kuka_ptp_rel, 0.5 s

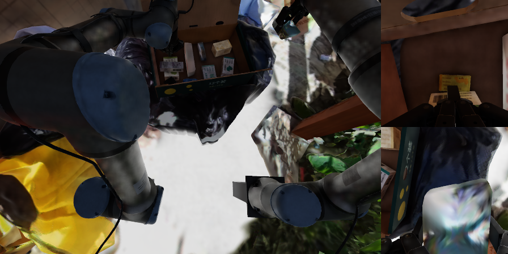R joints -84 -113 -80 -77 95 -23, 656 -351 640, 0 9 -100, 46 -88 -8, 72. L joints -97 -117 -94 -57 96 -11, 621 126 513, 4 9 -99, 8 -99 -9, 0. Camera 72 -2 1202, 27 3 -96, 3 -100 -2

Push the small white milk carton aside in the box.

R: GRIP(32.2)
L: PTP_REL {A1 0.02, A2 0.03, A3 -0.17, A4 0.12, A5 0.07, A6 0.05}
L: GRIP(20.4)
